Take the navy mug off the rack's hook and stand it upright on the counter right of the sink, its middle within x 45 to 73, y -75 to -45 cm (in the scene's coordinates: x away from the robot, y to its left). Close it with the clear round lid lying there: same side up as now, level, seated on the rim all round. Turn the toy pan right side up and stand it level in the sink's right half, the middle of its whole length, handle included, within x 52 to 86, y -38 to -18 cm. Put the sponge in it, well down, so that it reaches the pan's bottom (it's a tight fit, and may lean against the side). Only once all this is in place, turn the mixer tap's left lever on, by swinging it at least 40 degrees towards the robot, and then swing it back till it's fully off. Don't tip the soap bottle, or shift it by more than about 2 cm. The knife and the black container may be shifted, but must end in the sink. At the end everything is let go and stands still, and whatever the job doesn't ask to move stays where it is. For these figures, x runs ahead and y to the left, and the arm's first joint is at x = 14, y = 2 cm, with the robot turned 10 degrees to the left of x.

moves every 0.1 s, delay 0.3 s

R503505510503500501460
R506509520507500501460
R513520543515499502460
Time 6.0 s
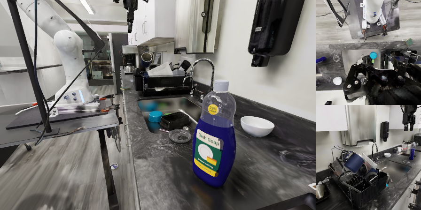C520 R464471481490599499479499598088e355408455

R520529561521499503464
R525535573526498505474
R527538578527498505484
R529539579528498505494
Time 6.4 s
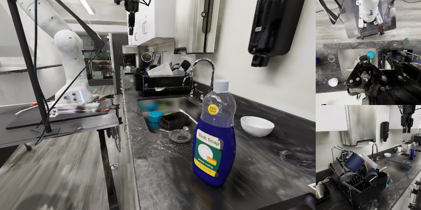C520 R465474488489599507479491597061e357407455

R529538579528498505500
R529537579528498505500
R530537578528498505500
R531537578527498504500
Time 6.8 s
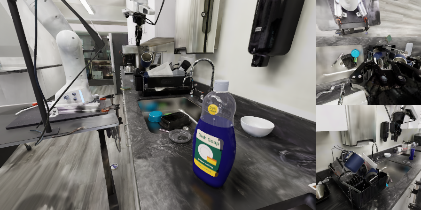C520 R472485512484593533479464591040e369404456

R533537577527499504500
R533533571524499503500
R533530564522499502500
R529522548516499501500
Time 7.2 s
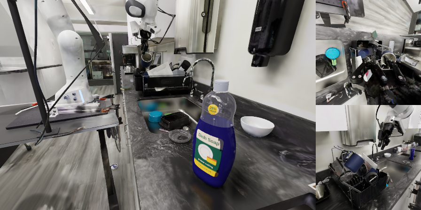C520 R478496536478578559480437575040e385402462

R524515535512499500500
R518505521508499499500
R512497512505499499500
R508492507504500499500
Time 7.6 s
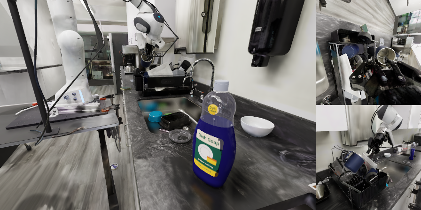C520 R484506553475563573482423561040e401404472

R505490505504500500500
R503491504503500500500
R503493503503499500500
R502495502
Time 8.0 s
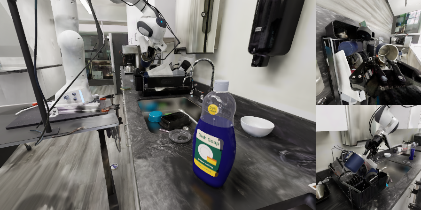C520 R487508556475561575482421559040e406405476

R502497502
hold
hold
hold
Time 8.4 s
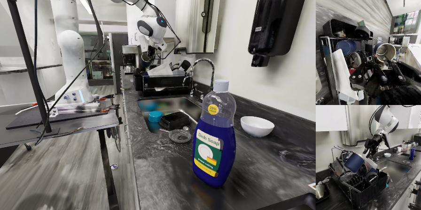C520 R487506557475560576482420557040e406405476

hold
hold
hold
hold
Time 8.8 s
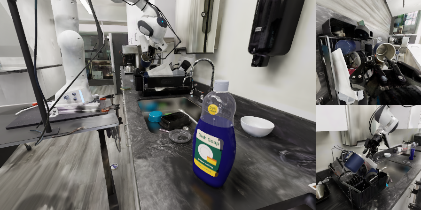C520 R488506557475559576481419556040e406405476

hold
R494506507500503500500
R488513514500506500500
R484521522499507500500
R481528526498508499500
R483527524498506499500
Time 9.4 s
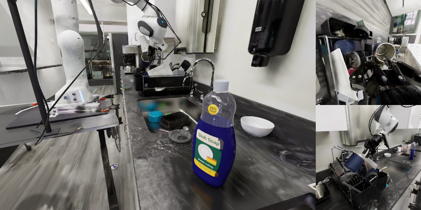C520 R488506558475558577482419556040e406405477

R487524519498504498500
R494517509498502498500
R499510502498502498500
R501506498498502498460
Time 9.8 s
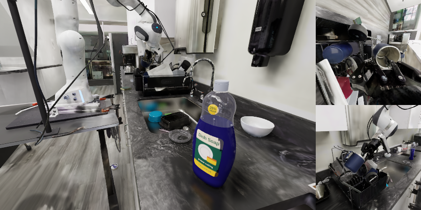C520 R483512567479558579486418556040e406405479

R501503498499502498460
R501503498499502498462
R500503498499502498472
R499503498499501499482
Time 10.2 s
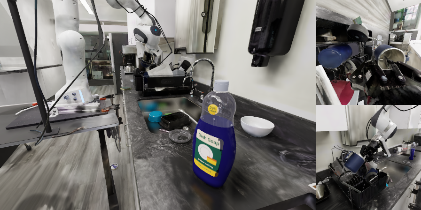C520 R482514569479558579486419557033e407406480

R498501498499501499491
R497500499499500500494
R497500499499500500494
R497501499499500500494
